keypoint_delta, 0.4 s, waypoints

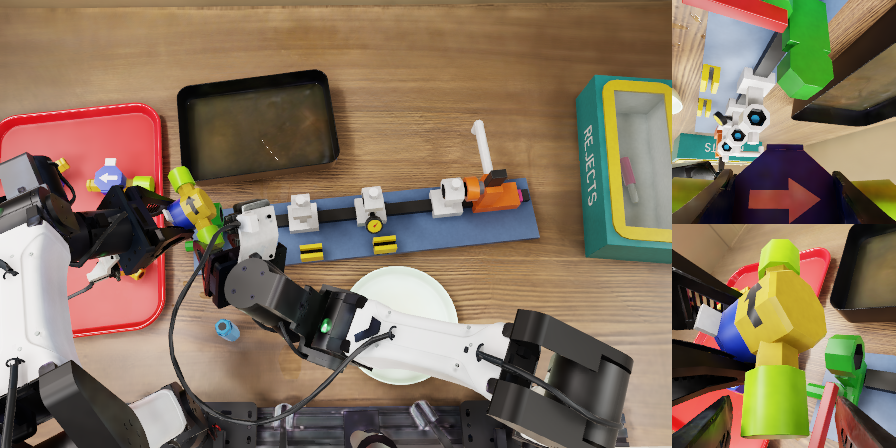R -164 740 215, -65 43 63, 75 51 42, 51. L -221 742 249, 60 70 38, -53 0 85, 45. Camera 906, 0 95 31, 100 0 0

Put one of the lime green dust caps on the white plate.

R496498502503497501495495497 L500500500506500490494500510
